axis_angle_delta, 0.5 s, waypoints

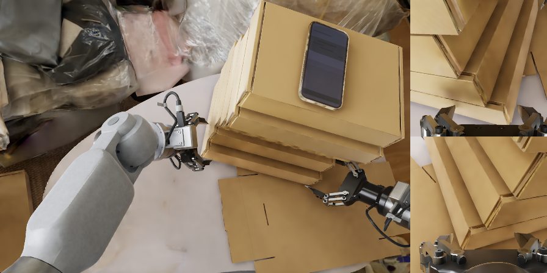R 358 -299 36, 56 46 -69, 78 -58 24, 88. L 441 -23 36, 23 -69 -69, -97 -8 -24, 88. Camera 158 211 858, 33 -25 -91, -9 -97 23

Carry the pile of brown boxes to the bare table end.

right position: 0.4 2.8 1.0; rotation: 0.80 -0.48 0.37 2.9; gripper: 7.6
left position: -1.3 -2.8 0.9; rotation: -0.78 0.06 -0.63 2.8; gripper: 7.3
